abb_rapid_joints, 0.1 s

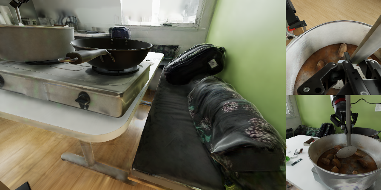R joints -5 27 37 -88 23 86 56, 434 374 354, -65 34 -68, 47 88 -1, 21. Camera 259 -478 287, 71 50 -50, 60 -80 5
MoveAbsJ [-4.7,27.3,36.8,-88.1,22.6,86.5,56.4], vmax, fine, tool0;
g_MoveTo 21.4;

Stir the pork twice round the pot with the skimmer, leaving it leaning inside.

MoveAbsJ [-5.5,24.2,37.6,-91.5,25.4,87.3,56.2], vmax, fine, tool0;
g_MoveTo 0.0;
